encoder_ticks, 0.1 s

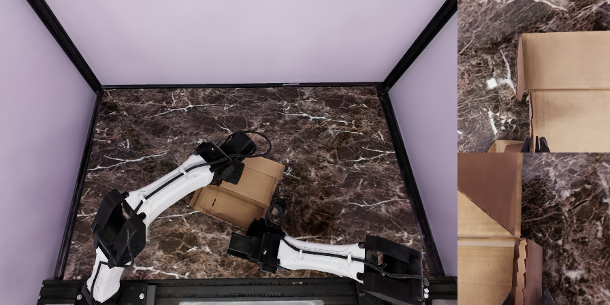R joints 79 121 77 -41 40 100, 207 -50 28, 63 -10 -77, -39 -90 -20, 19. L joints -47 125 106 -55 -11 -22, 356 67 93, 31 -6 -95, -38 -92 -6, 2. Camera 40 58 908, 42 0 -91, -1 -100 -1
2943,3424,2924,1585,2503,3187,19,1512,3472,3249,1424,1921,1793,2

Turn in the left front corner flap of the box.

2937,3477,3040,1427,2503,3183,4,1510,3472,3250,1423,1922,1794,0
